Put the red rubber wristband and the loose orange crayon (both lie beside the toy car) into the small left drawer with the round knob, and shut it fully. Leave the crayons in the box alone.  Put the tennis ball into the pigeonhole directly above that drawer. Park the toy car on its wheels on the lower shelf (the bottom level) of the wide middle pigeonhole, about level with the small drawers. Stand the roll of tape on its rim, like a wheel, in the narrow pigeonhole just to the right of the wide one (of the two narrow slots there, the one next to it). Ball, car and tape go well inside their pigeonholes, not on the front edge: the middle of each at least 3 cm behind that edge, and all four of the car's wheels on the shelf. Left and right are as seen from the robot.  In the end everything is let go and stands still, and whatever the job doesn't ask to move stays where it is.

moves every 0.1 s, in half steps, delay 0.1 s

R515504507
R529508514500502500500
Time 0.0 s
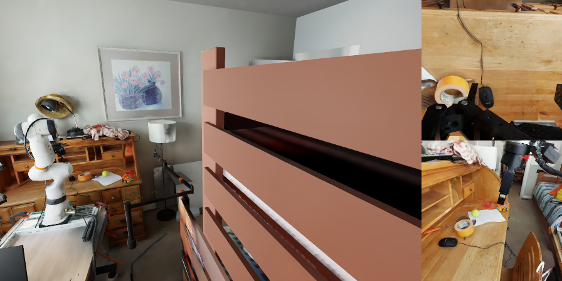C515 R155670695491599514408497460089e218572586

R568516530502506499500
R604524546503508500500
R644534565504510499500
R669540576506510498500
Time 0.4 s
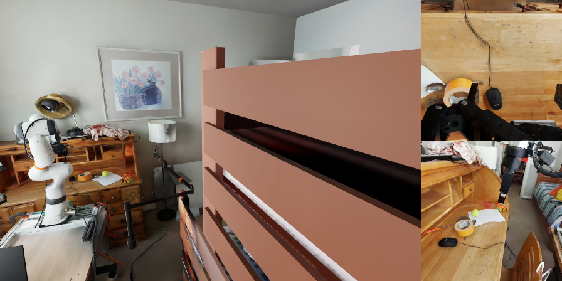C515 R164672699491599513407497464089e218572587

R682544580505510497500
R682546580505510497500
R680548581505510497500
R678548582505510497500
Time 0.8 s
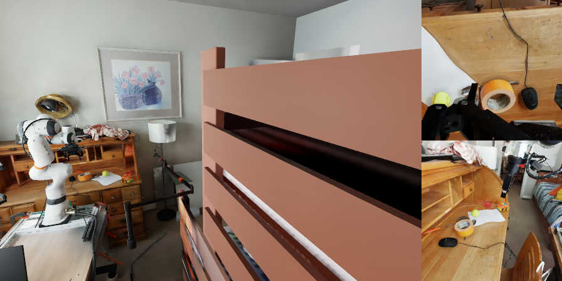C515 R190678710492598516404497471089e219572591

R679548584504512495500
R680546588502512496500
R681544592502510496500
R680544598502510496500
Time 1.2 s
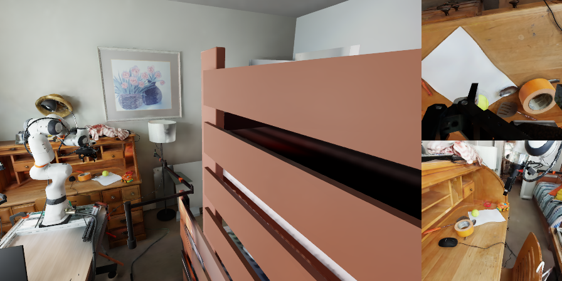C515 R217685720494598519402498478089e219571600

R665542594502510496500
R650540590500510497500
R624534579502508499500
R604528571502506499500
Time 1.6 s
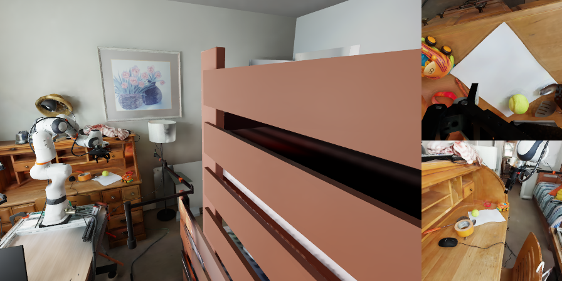C515 R242691730496598520401499485089e220573615

R578520558
R558512547
R537506535
R523500525
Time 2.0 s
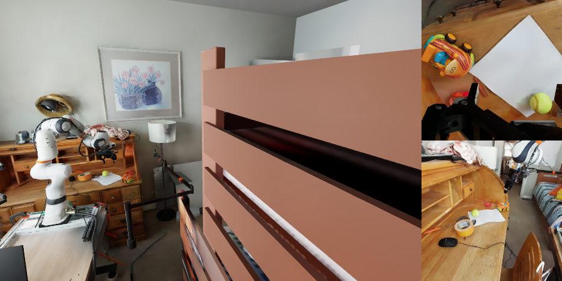C515 R253695736497598519401500487089e220575625

R514496520
R510494515
R509494513
R509496509
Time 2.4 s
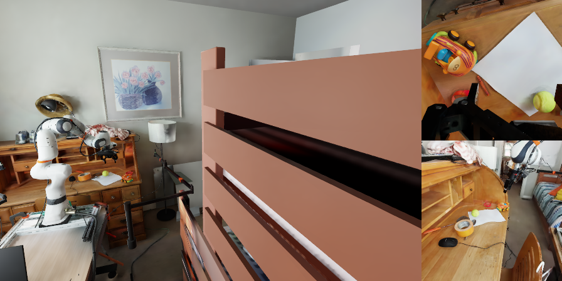C515 R254695737498598520401500487089e221576627

R506500505
hold
hold
hold
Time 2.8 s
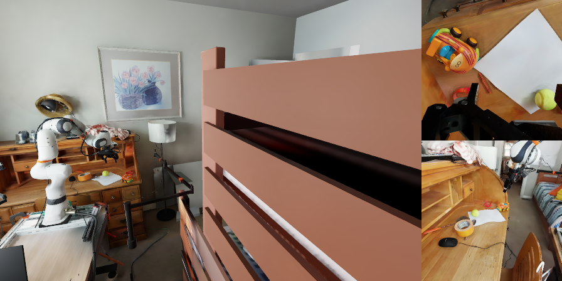C515 R255695739497598521401500487089e221576627

hold
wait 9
R502496499502508499500
R502494499500514497500
R505490497503530493500
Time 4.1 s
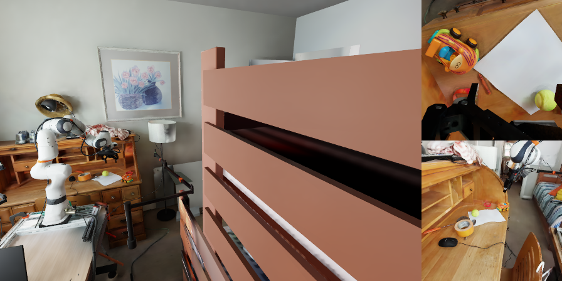C515 R255695739497598520401500488089e221576628

R509486496503540490500
R512484496505548487500
R510486497507552485500
R509490496508552484500
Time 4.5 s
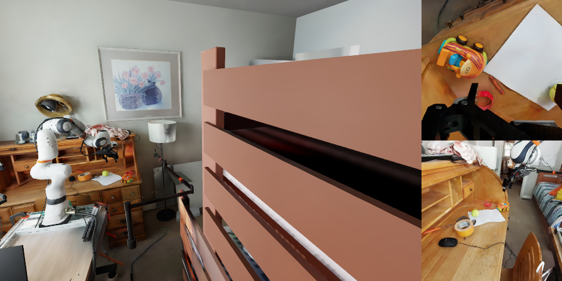C515 R257694739504598519400503507089e220576627

R508494494508552484500
R508498494510552486500
R508500497511552485500
R507504500511554485500
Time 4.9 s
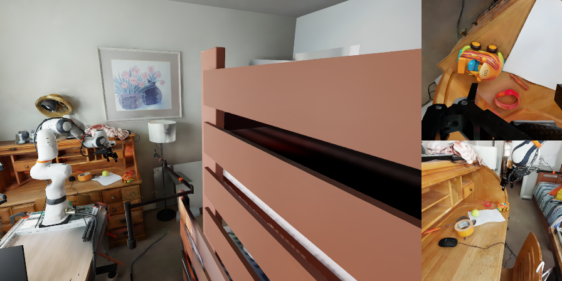C515 R260693739516597518406510533089e220576627

R507510503511554485500
R509516506511556485500
R514522510510556483500
R519530516511560480500
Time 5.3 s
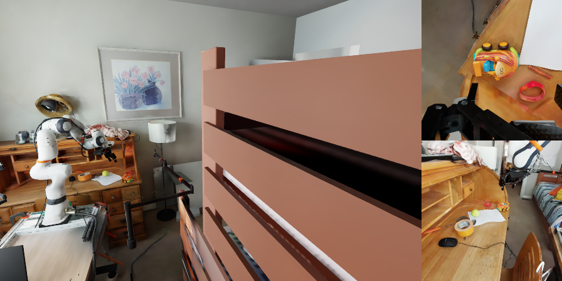C515 R261693739527595516420513558089e219576628

R522532524511562480500
R525540531511566477500
R527548538511570475500
R531558547513572474500
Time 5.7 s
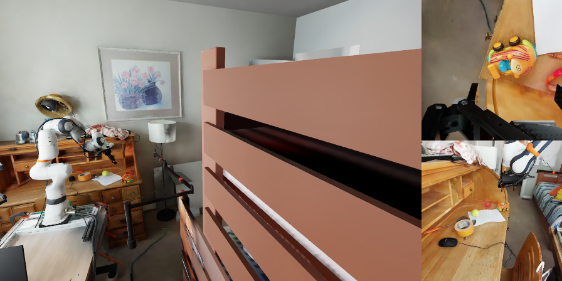C515 R264697740538592509444515581089e217579634

R535568553514574471500
R538578561514572468500
R541586564514572468500
R537590567514568468500
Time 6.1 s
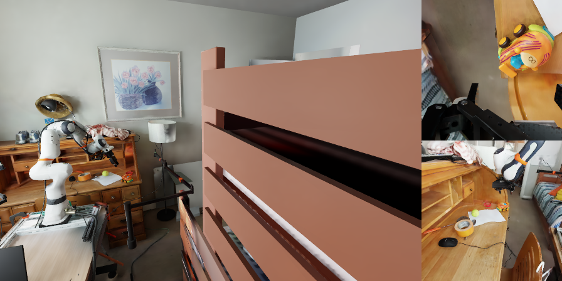C515 R269706744549587497480515597089e212587648

R536592568514562471500
R531582564511552475500
R526574560511544477500
R520556549510532483500
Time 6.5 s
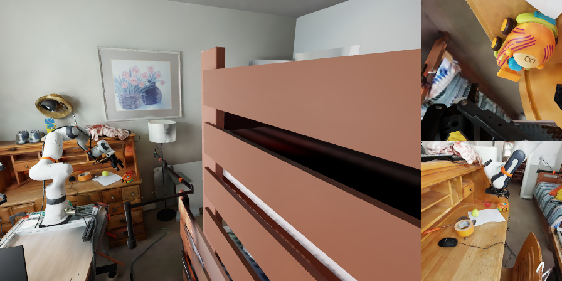C515 R274719751556581485512510599089e208602663

R515542541508524487500
R511524529506514491500
R508512521504510492500
R505506514504506495500
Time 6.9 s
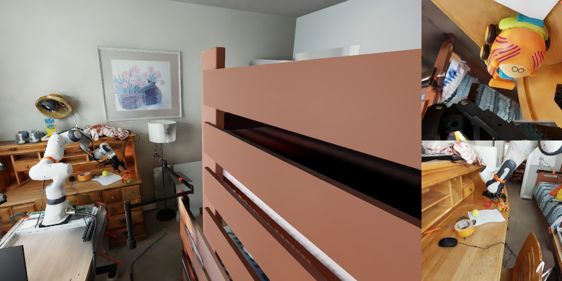C515 R275725755559578481523507597089e206611670

R504504509503504498500
R502504506
R502506506
R501506504
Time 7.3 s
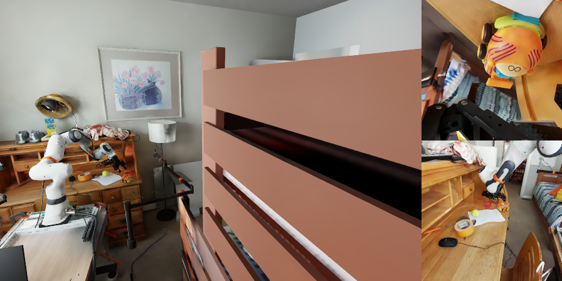C515 R276724756559578480525506597089e206613670

R501506504
R500504503
hold
hold
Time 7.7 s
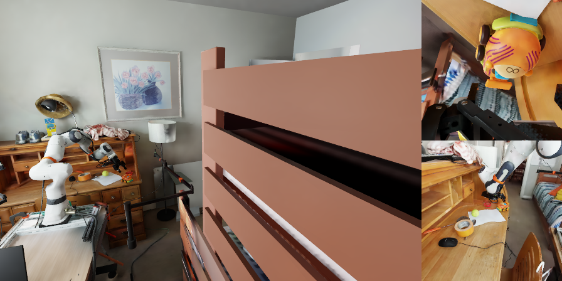C515 R276725757560578480525505597089e206613671

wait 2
R503514498500500497500
R505530497502500496500
R509548496504500495500
R512556499504500492500
R512556504507498493500
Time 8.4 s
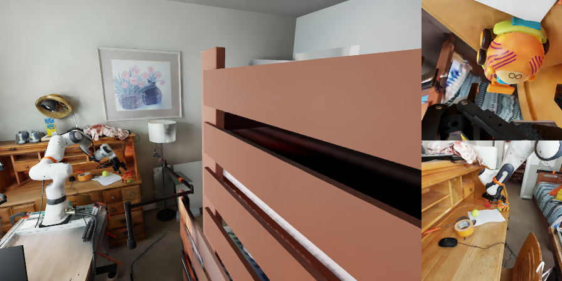C515 R277729756560577479527505596089e206615672

R512540506507496493500
R511530509505496494500
R511522509505496494500
R510518510504496495500
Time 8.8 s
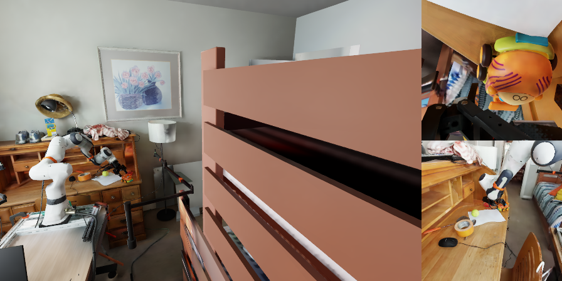C515 R277736755561576479528503596089e206619674

R510516510504494495500
R510516510505494497500
R510518510505494497500
R510518510505494497500
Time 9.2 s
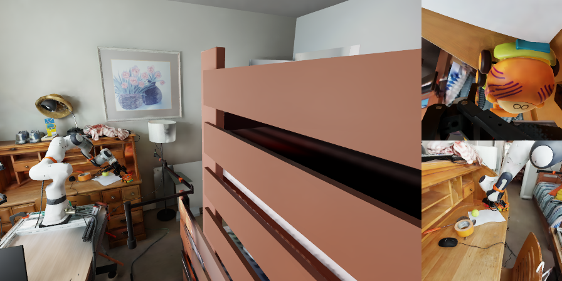C515 R278739755562576480528502596089e205621675

R509514509503494498500
R507508510503494498500
R508502511503496498500
R508500511503496498500
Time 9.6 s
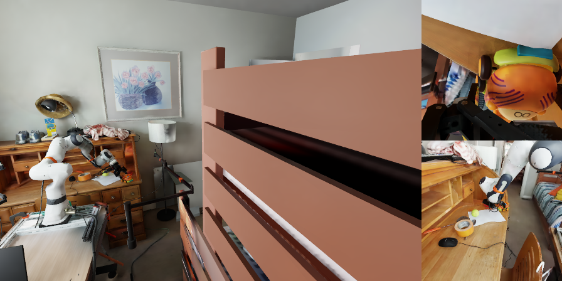C515 R278741755562575480528502596089e205622675

R507500510503496498500
R506500508
R505502507
R503500505
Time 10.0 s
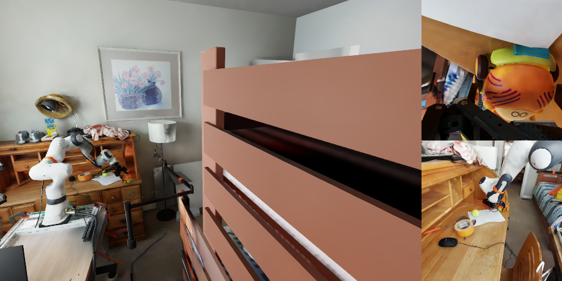C515 R279741755563576481528501596089e205623675

hold
hold
hold
hold
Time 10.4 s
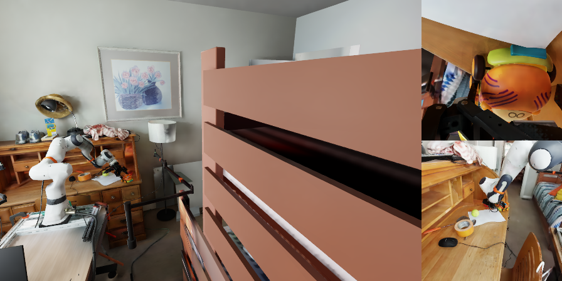C515 R279741756563575482527500596089e205623675

hold
hold
R499500498500500500460
R499498498500500500460
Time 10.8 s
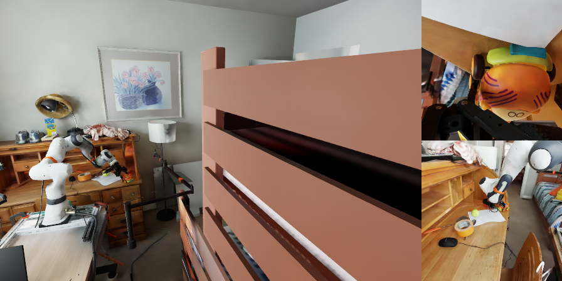C515 R279741756564575482526500596087e205623675

R499498498500500500460
R498498497500500500460
R498500497500500500460
R498498497500500500460
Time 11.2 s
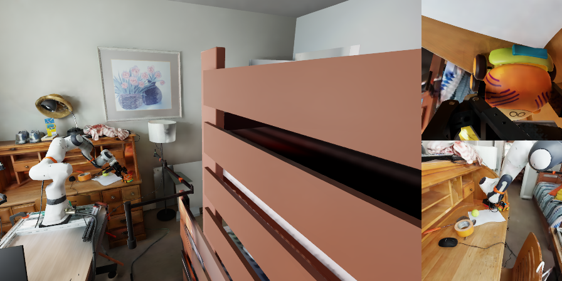C515 R280741756564575482526500596072e205623675

R498484497500500500460
R498470497
R482444496498490504490
R467420494496482505490
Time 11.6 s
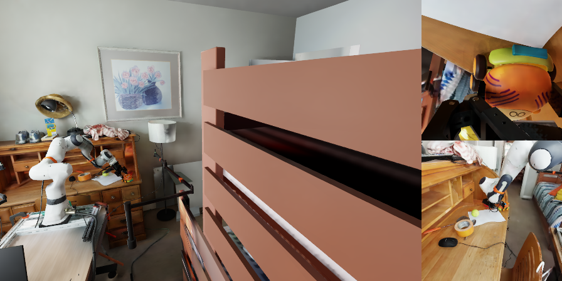C515 R279740757564575483526500597072e205622675

R430402488494462512490
R400394483490444517490
R375394473488434521490
R366396463487428524490
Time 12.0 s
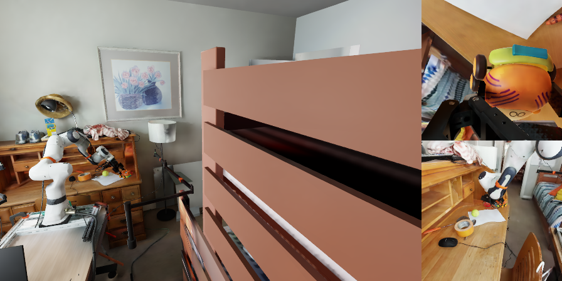C515 R271728760565576494507501600072e202612669

R362400458486424525490
R363404455486424525490
R361408456486422525490
R359410457487422524490
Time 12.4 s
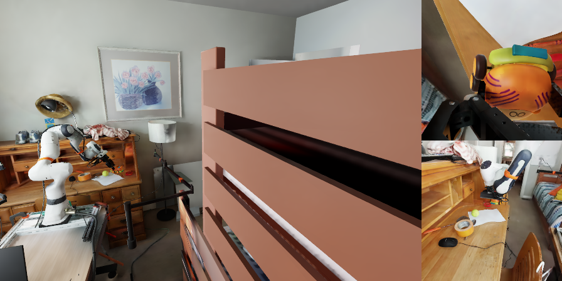C515 R251715759556582513470506595072e201595655

R359414460489420523490
R359416460491420521490
R360420462494420519490
R361424464497420520490
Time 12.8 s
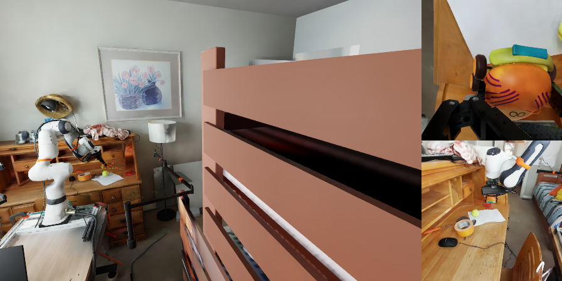C515 R229705756539588528435505576072e206583641

R361434466498422518490
R361442466500422517490
R356452470503422515490
R351460473508422511490
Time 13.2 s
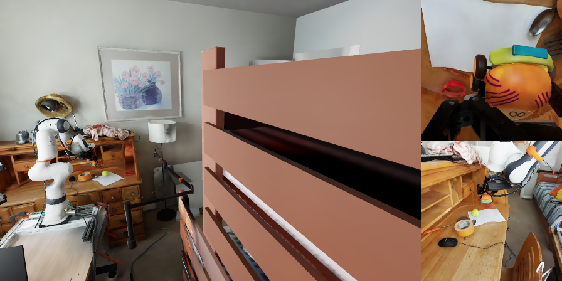C515 R206697753517590539410499544072e209578631

R343472476513422508490
R341482480516422506490
R338494483520424501490
R339500487523426498490
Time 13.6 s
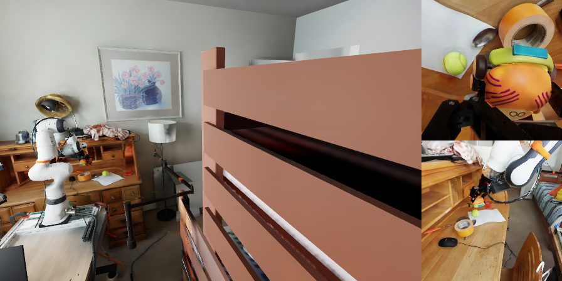C515 R180694749495588547400492504072e207577628

R352510495527434496490
R365518503527440496490
R391522509525452497490
R412520514522460497490
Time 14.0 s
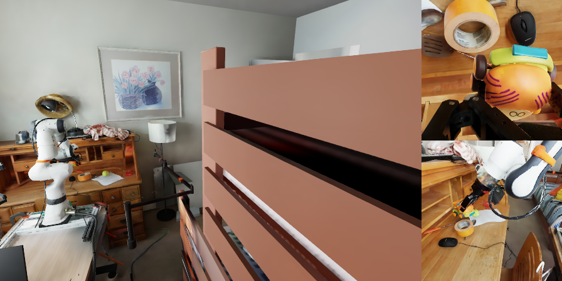C515 R155696745478582553405495469072e203578631

R439514518518470497490
R455506522515478497490
R474498526510486497490
R486492529509492499490
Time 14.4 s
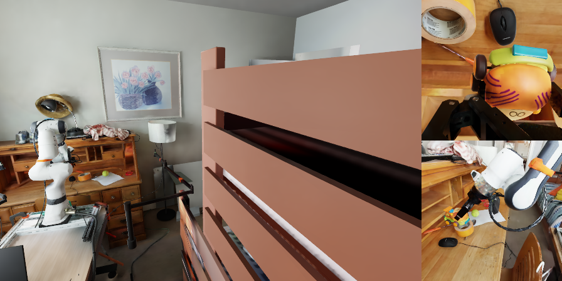C515 R145700744471578555411498455072e200581636

R491490526506494498490
R495488523504496499490
R496490522
R497490524
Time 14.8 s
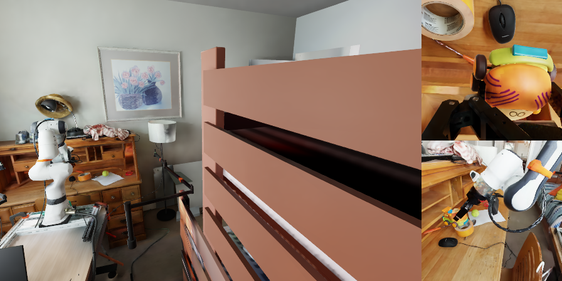C515 R144700745470578555412499453072e200582637

R499492520
R500496514
R500500507
hold
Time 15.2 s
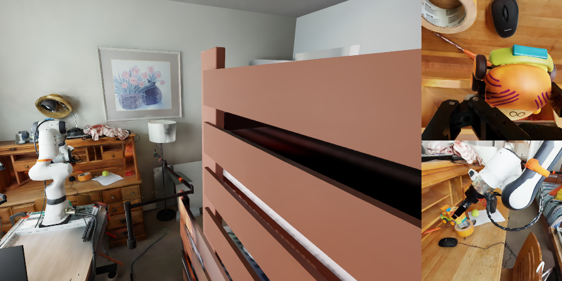C515 R144698747469577556412500453072e200582638

hold
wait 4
R495500513
R488502528502498499490
R478506555
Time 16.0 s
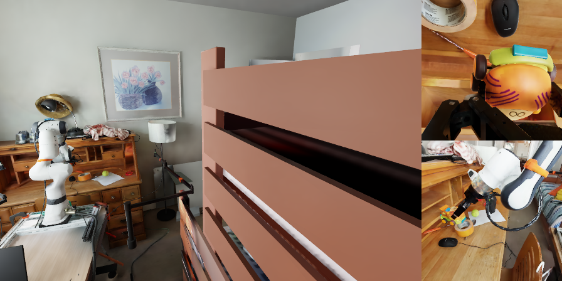C515 R143698748469576557412500452072e200583639

R470510575502496499490
R467514582
R469516584
R470516575
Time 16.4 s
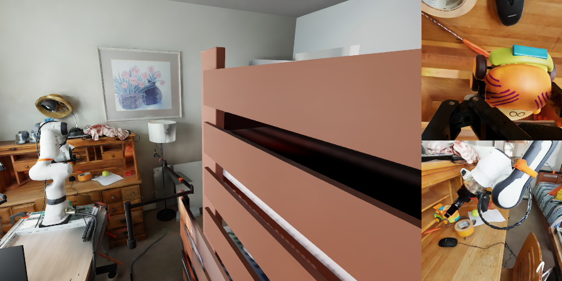C515 R140698757469576557413501451072e199586644

R470514568
R469512564
R471510560
R474508553
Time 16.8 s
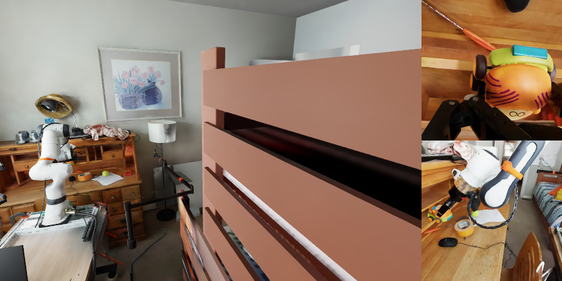C515 R136700766468576557413501451072e198591650

R478508548
R483508532
R488506518
R491506509
